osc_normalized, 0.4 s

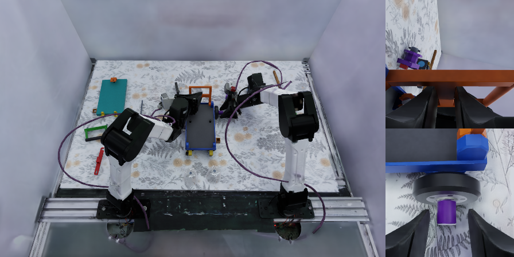R 417 -90 38, 0 92 -40, 100 -2 -4, 37. L 450 18 116, 94 -27 -23, 23 0 97, 14. Camera -194 36 937, 50 1 -86, 0 -100 -1

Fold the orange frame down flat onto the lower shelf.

[0.003, -0.003, -0.002, 0.001, 0.002, 0.006, 0.17, 0.000, 0.000, 0.000, 0.000, 0.000, 0.000, 1.00]
